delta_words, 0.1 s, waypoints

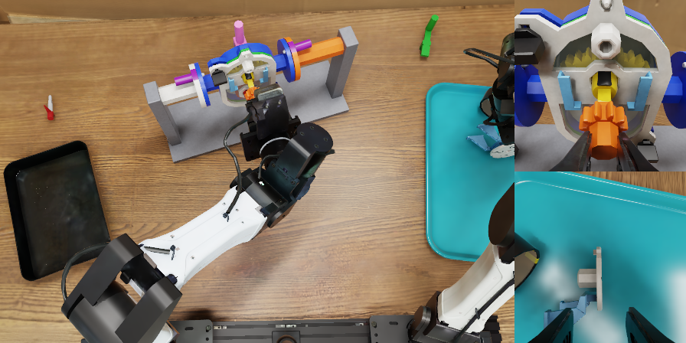R 488 778 348, 50 86 -2, 7 -6 -100, 35. L -16 687 363, -30 27 92, 95 0 31, 17. Camera 908, -2 94 33, 100 2 0

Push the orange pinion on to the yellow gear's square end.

R left 1 near 1 tipaway 0 open 1 L left 1 up 1 away 5 tipaway 0 close 14
